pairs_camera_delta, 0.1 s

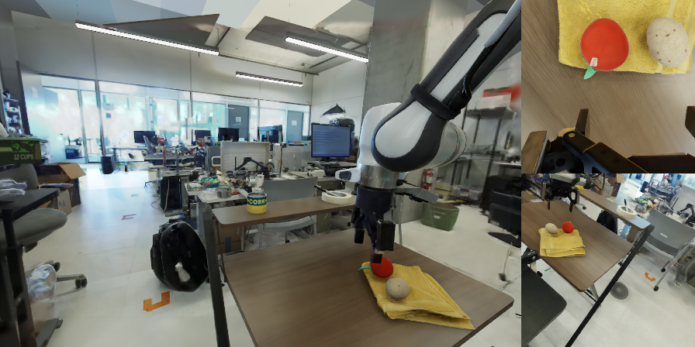R 259 194 514, -4 99 16, -5 16 -99, 89. Camera 372, 3 -98 -17

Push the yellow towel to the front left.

position x=+4 y=+1 z=-1 rotation rx=+0.4 ry=+0.1 rz=-1.1
